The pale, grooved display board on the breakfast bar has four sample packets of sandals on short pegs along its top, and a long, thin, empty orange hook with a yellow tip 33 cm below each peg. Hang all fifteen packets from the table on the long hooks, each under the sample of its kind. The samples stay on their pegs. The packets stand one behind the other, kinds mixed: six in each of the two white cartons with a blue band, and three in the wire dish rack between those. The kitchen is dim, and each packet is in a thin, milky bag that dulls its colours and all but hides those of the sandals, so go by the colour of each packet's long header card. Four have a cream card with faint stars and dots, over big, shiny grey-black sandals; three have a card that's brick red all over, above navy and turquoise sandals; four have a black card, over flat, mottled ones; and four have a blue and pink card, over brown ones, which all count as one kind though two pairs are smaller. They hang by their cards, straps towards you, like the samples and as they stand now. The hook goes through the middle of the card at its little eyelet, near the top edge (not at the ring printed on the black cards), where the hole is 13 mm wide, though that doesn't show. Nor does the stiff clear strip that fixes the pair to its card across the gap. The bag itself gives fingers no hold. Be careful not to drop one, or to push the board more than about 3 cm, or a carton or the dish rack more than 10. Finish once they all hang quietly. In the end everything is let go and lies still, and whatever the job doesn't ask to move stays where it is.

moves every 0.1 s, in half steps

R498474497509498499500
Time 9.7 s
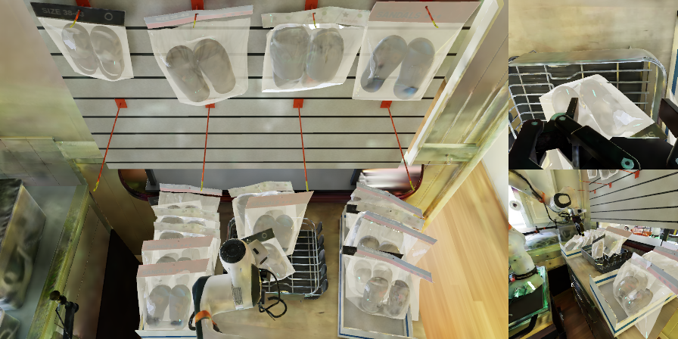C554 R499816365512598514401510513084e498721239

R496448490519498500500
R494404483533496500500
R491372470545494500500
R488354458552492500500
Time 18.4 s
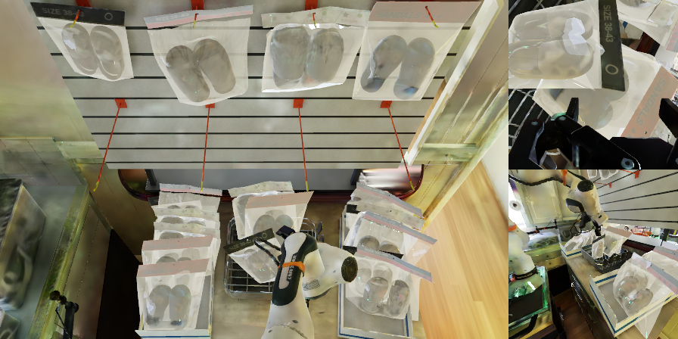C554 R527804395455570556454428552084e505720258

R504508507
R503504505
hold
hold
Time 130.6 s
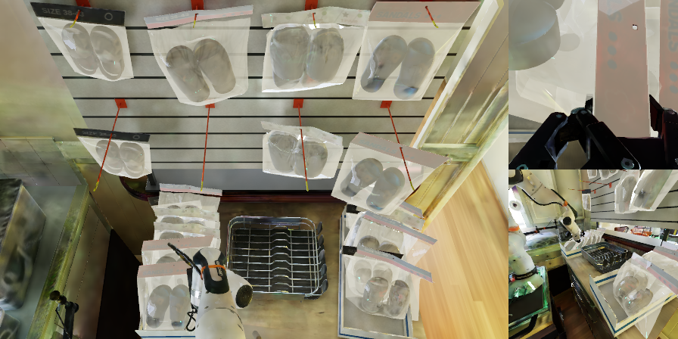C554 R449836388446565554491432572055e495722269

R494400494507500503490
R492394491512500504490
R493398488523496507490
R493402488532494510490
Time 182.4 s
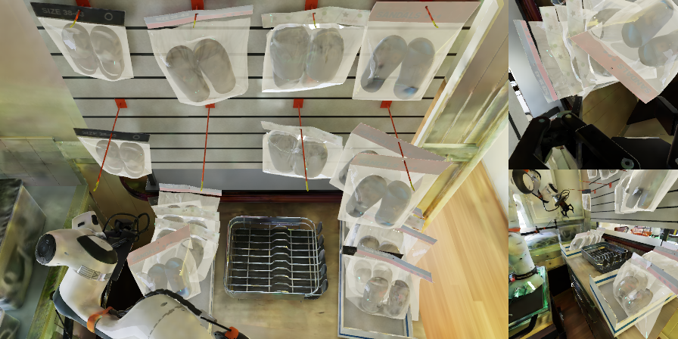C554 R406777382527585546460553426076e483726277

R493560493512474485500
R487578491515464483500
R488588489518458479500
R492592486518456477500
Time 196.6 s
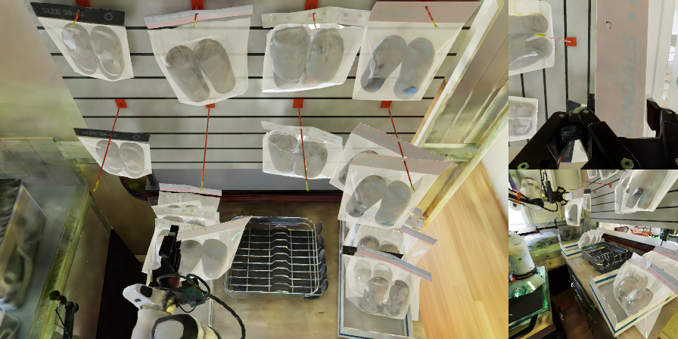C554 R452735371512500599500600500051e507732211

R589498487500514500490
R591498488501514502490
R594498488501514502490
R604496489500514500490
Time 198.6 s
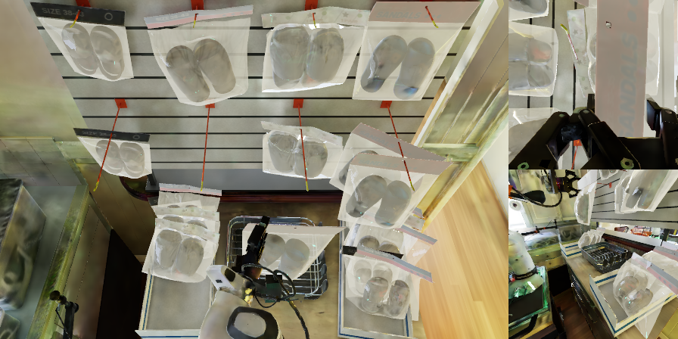C554 R514727373539500592500600500051e505737203

R574498508
R574500513
R575500519501502502490
R588500520501504502490
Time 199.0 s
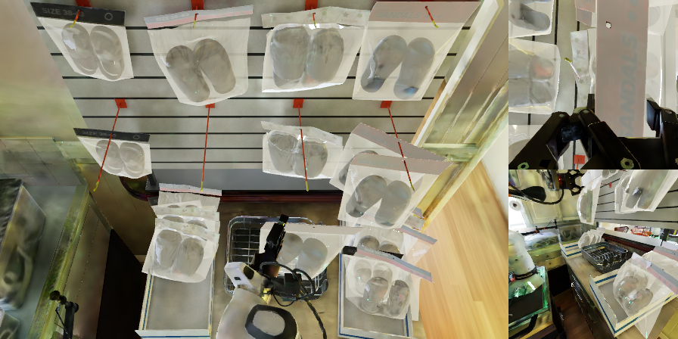C554 R526726373542500591501600500051e506736204

R571502519
R570502522500502504490
R575502522500502504490
R586502521502504503490
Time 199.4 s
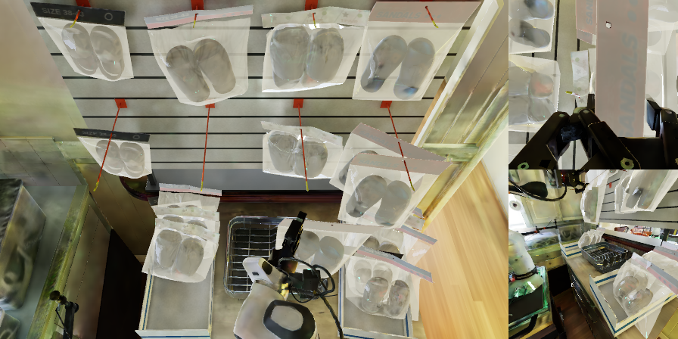C554 R538725375544500590502600499051e508734207

R569504520
R570504522
R571502524503502505490
R582500526503502505490
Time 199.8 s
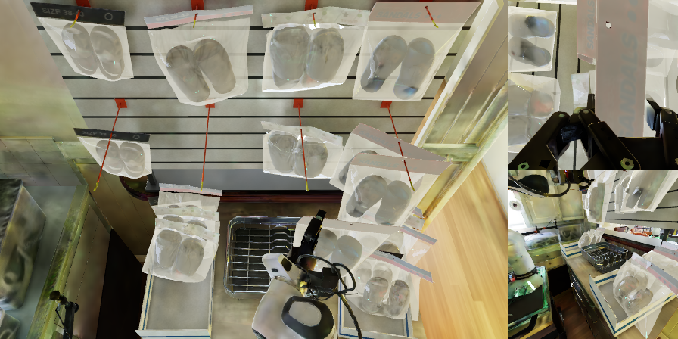C554 R551724375548500588502600500051e510732210

R561502526
R562502527500500504490
R566502530
R578500531502500503490
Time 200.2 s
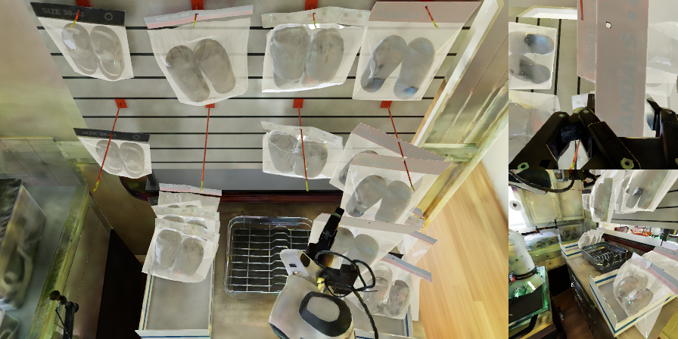C554 R563723376550500587502600499051e513730214

R563502529
R564504531503500505490
R565502532
R572502533502500503490
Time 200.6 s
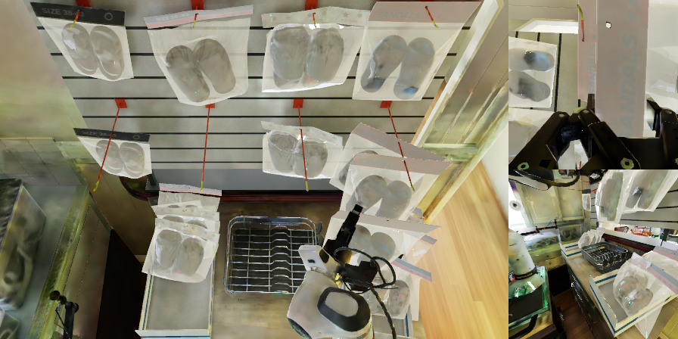C554 R574722378552500585501600499051e517729218

R561502530
R554504530502500503490
R544504529
R537504529
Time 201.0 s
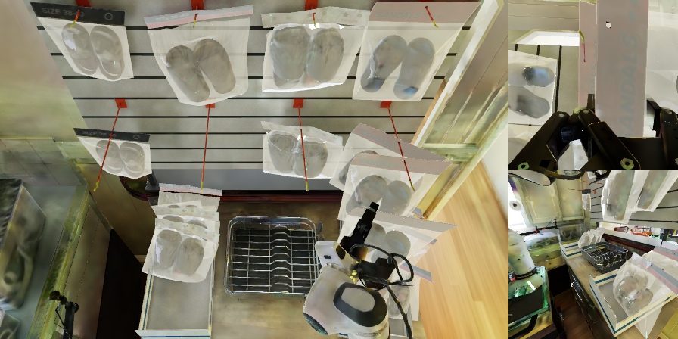C554 R584721379554500584502600499051e520728222

R531506528502498503490
R526506526
R519508523
R515508524
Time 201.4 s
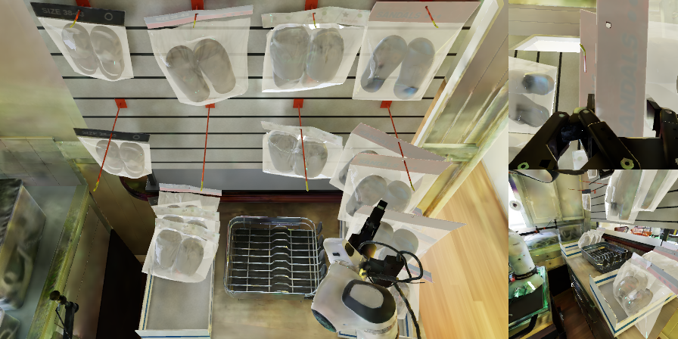C554 R590721380555500584502600499051e522727225

R514508522
R511510521503498505490
R511510521
R507510522
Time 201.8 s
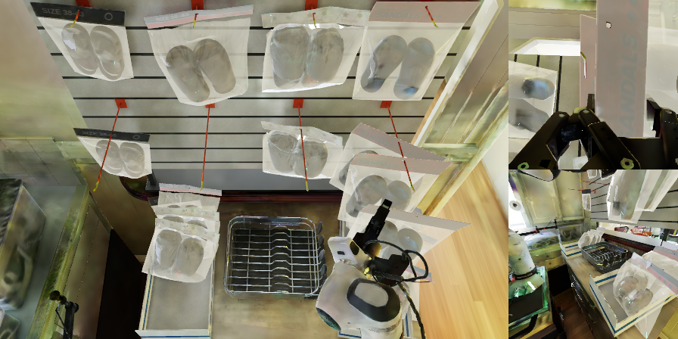C554 R592720381556500583501600499051e523727226

R501510521
R497510518
R494512518
R494512518
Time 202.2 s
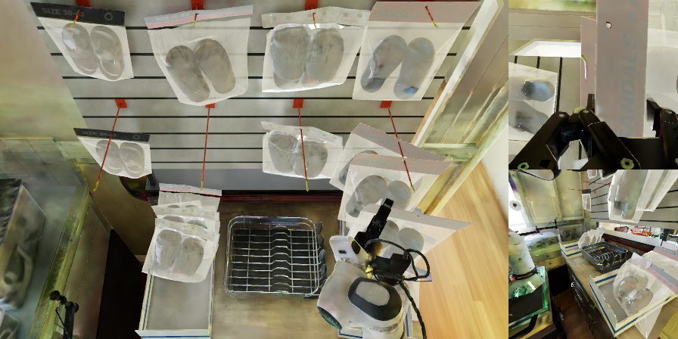C554 R593720381556500583501600500051e523727227

R494514518
R493510516
R495506510
R498502504
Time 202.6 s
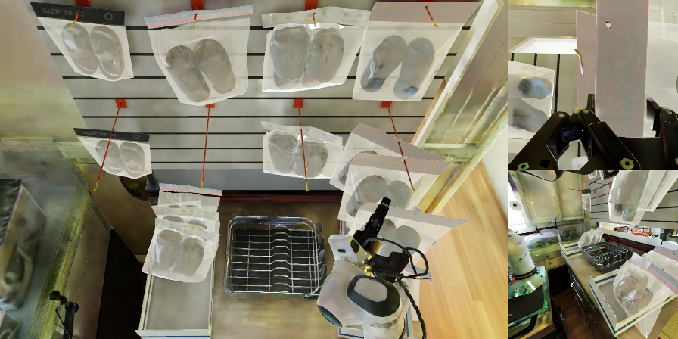C554 R592722383554500584500600500051e525727228

hold
hold
hold
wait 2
R494484509499498498490
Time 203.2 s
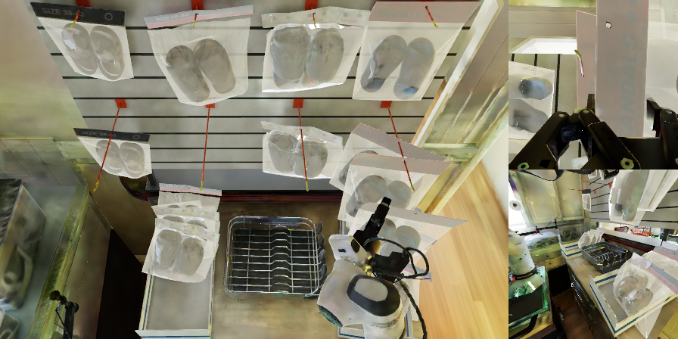C554 R592722383554500584499600501051e525727229

R487470517500496496490
R484452531499494494490
R480442543499492491490
R487454543497496492490
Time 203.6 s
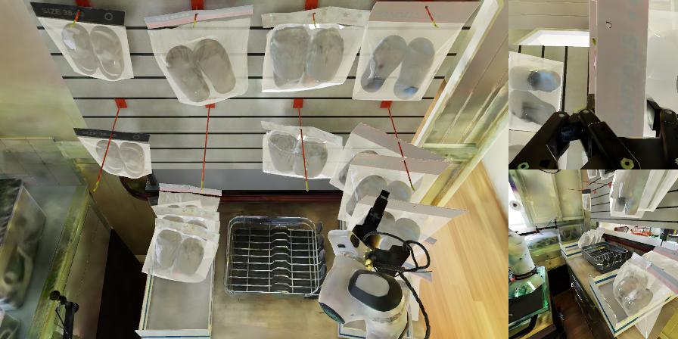C554 R590715386551498586502600502051e524726231

R496470538497498495490
R506486532
R509494522
R510496515
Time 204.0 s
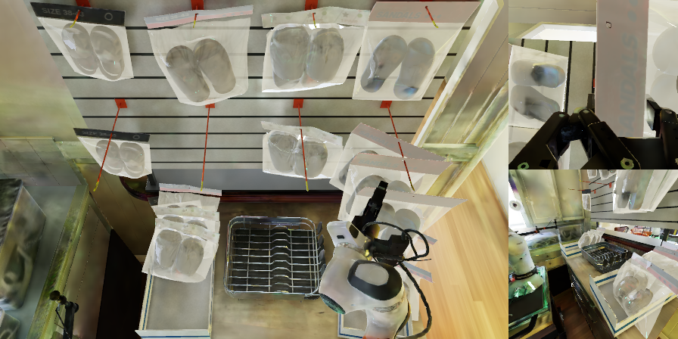C554 R590713390550497586503600501051e524724236

R505496508
R503498505
R502498503
R502500503
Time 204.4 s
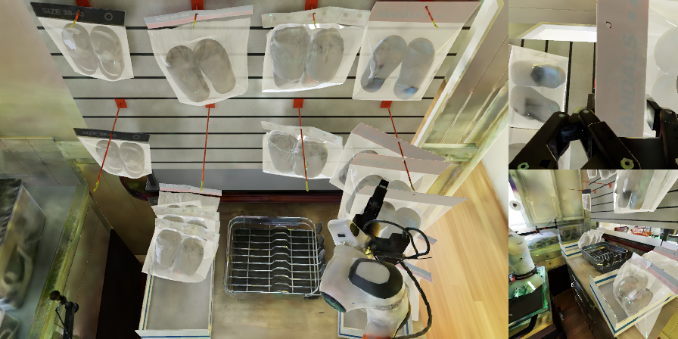C554 R590712391550498586503600501051e524724237

hold
hold
R503500505
R504500510
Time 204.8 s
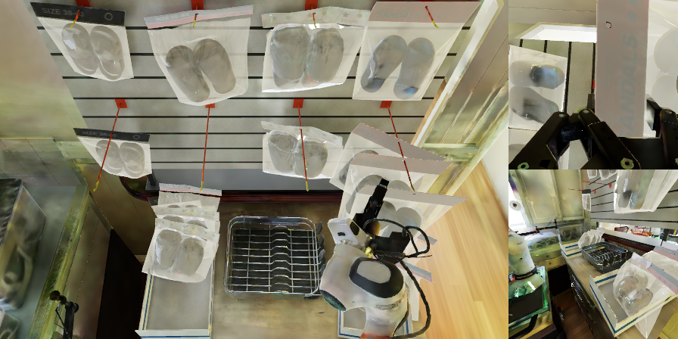C554 R590712391551498586503600500051e524724238

R507500515
R507500519
R505500516
R503500517
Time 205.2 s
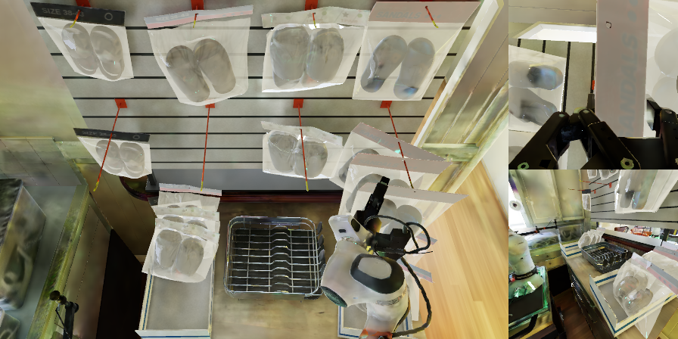C554 R591712394551498586504600500051e525724240

R503500517
R505500516
R502502515
R498504515
